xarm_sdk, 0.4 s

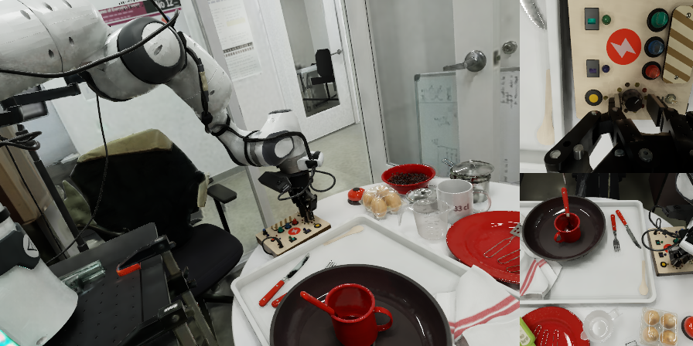R 620 298 49, -1 0 -100, -5 100 0, 38. Camera 240 -475 551, 31 88 -35, 87 -41 -27
arm.set_servo_cartesian([619.9, 298.2, 48.5, 180.0, -0.4, -177.2])
arm.set_gripper_position(362)

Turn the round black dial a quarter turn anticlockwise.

arm.set_servo_cartesian([619.8, 298.0, 50.5, 179.9, -0.4, -177.3])
arm.set_gripper_position(0)
